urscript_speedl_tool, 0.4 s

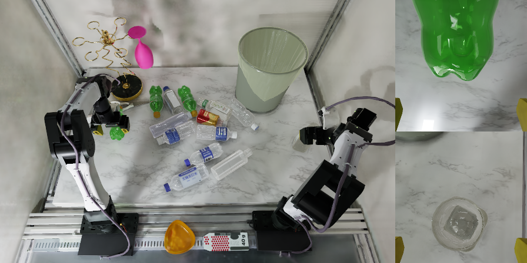R 433 799 456, -9 79 60, 99 2 12, 87. L -345 868 499, 2 99 -16, 100 0 9, 86. Camera 951, 0 87 50, 100 1 0

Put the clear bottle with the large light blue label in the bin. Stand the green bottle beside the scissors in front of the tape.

speedl(in_tool([-0.002, -0.095, -0.093, 0.08, -0.15, -0.35]), a=5) # right
rq_move(14) # right
speedl(in_tool([0.000, 0.000, 0.000, 0.00, 0.00, 0.00]), a=5) # left
rq_move(20) # left
